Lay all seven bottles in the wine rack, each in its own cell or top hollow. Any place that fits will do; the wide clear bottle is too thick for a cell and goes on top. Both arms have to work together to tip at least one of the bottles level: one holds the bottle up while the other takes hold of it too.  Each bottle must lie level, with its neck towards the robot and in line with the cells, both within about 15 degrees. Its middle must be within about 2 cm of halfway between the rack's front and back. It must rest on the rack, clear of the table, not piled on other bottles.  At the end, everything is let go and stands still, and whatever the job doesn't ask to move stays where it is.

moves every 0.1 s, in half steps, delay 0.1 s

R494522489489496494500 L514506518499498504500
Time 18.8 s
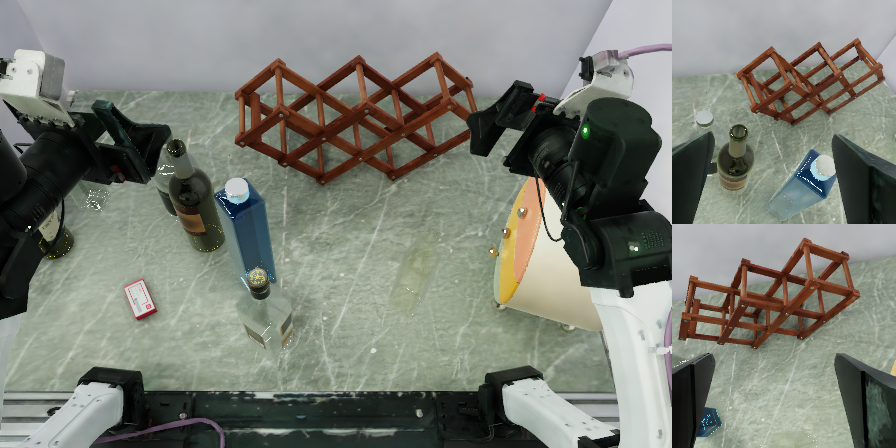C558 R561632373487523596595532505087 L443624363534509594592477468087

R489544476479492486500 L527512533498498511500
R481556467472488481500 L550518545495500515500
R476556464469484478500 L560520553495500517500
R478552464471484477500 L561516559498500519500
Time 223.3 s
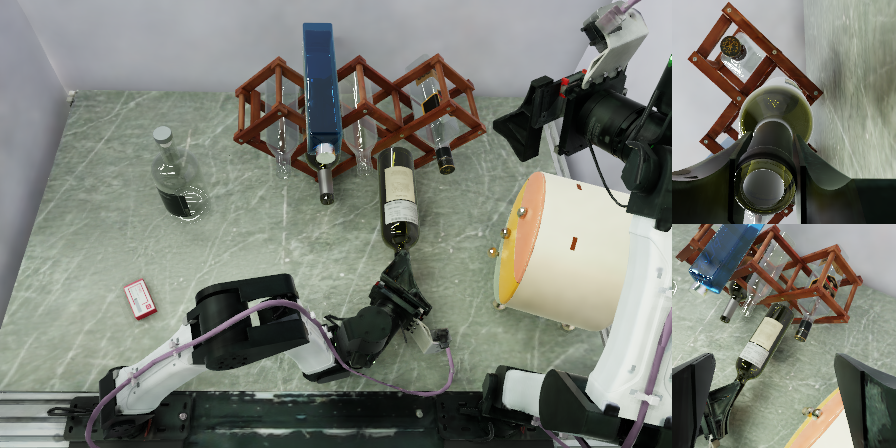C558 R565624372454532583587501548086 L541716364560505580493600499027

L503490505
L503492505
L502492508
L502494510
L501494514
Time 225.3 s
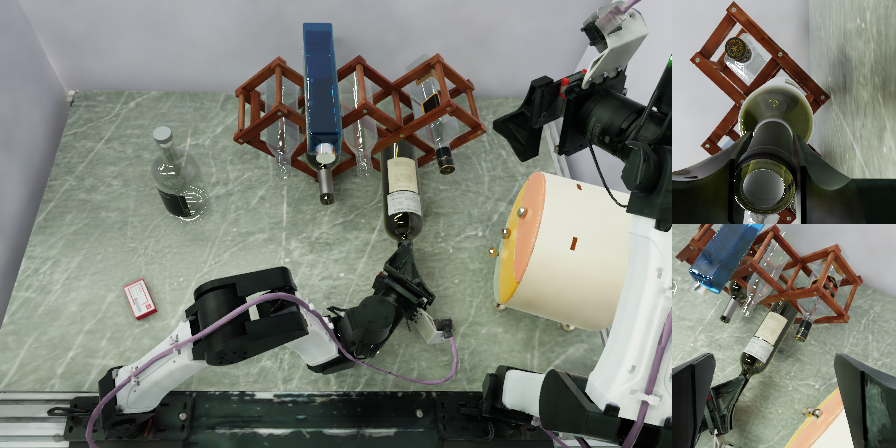C558 R565624372454532583587501548086 L542714369560504580494600500027

L510516569499494504490
L512520569499494506490
L510522561501496506490
L508522541501498506490
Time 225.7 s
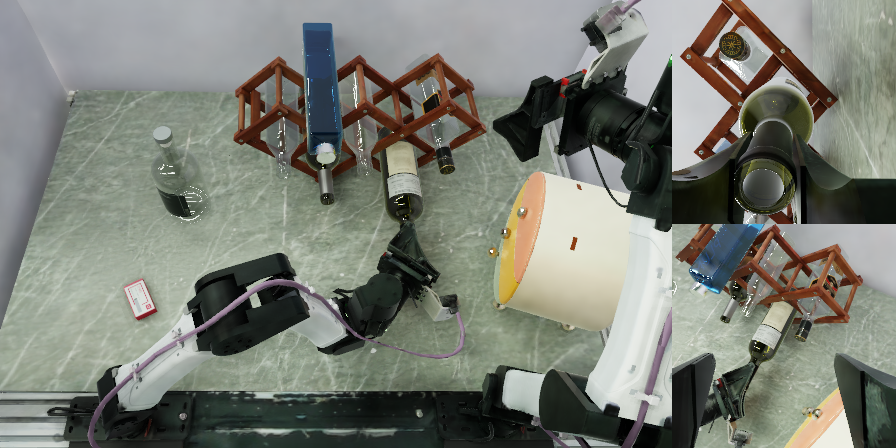C558 R565624372454532583587501548086 L544713379556504583495600498027

L502522532
L501522526501500506490
L501522526
L501520526
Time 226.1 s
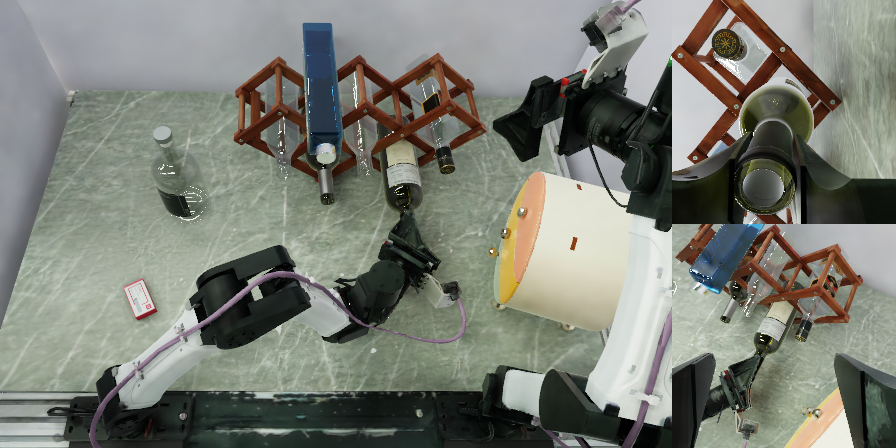C558 R565624372454532583587501548086 L544713384555504583495600498027

L499520525503498505490
L500520522
L500520522
L498518523
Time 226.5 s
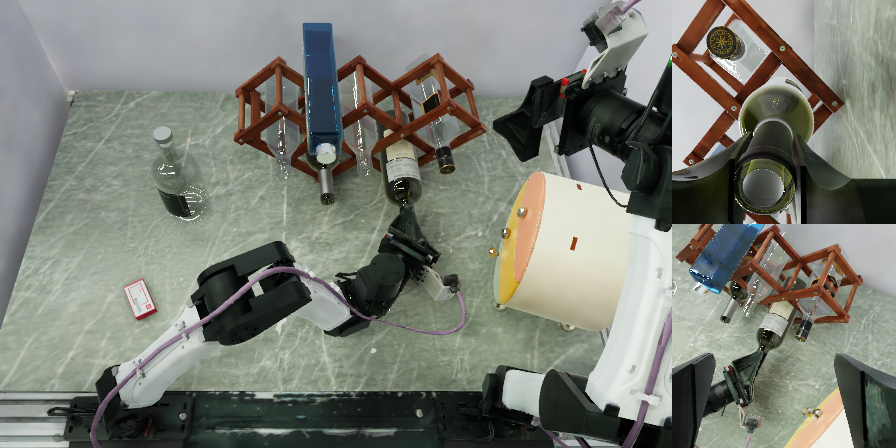C558 R565624372454532583587501548086 L544713387555504584495600498027

L497518517
L498518513
L500518508
L499518506
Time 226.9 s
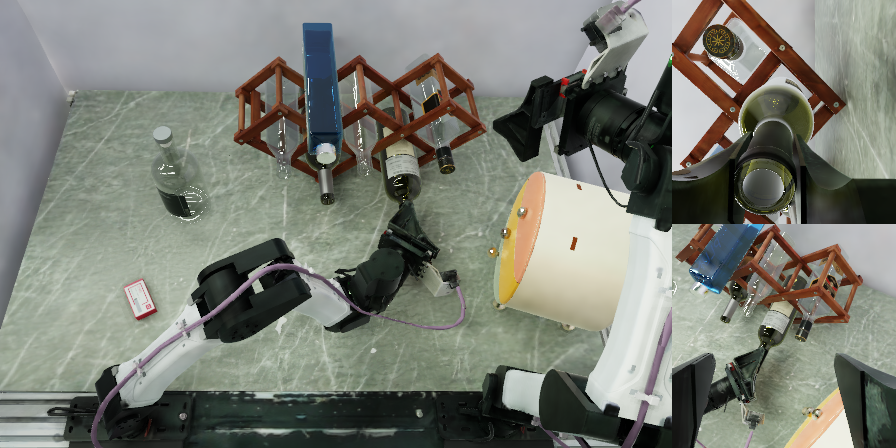C558 R565624372454532583587501548086 L544713389555504584495600498027

L499518506
L499518504
L499518504
L498514502
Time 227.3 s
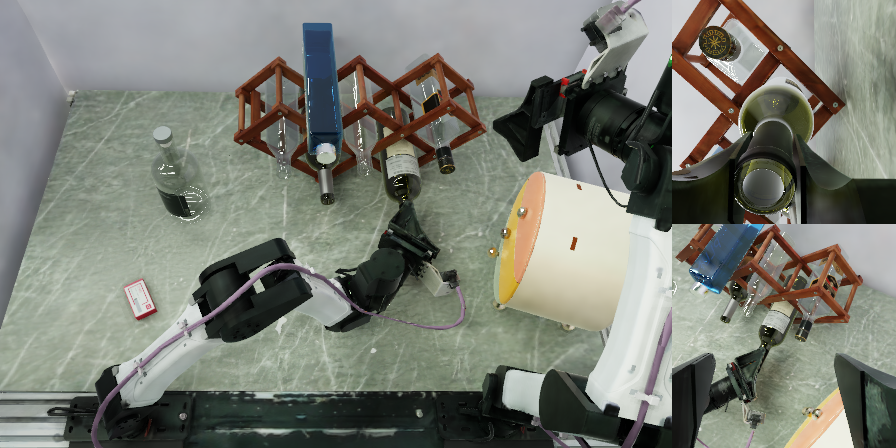C558 R565624372454532583587501548086 L544714390554505584493600499027

L498504500
L500494500
L500490500
L500490500
